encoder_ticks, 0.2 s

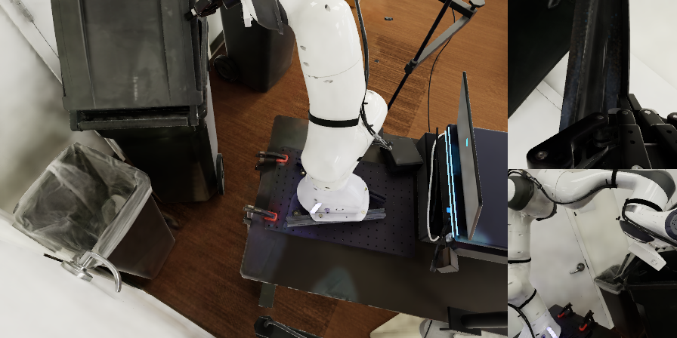R joints -27 25 -38 -111 85 88 -81, 392 494 312, -51 81 -30, -64 -12 76, 4. Camera -434 118 998, 44 10 -89, 19 -98 -1
1735,2330,1611,787,3013,3051,1126,4

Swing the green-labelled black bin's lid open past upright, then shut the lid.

1663,2442,1647,892,3040,2943,1203,0
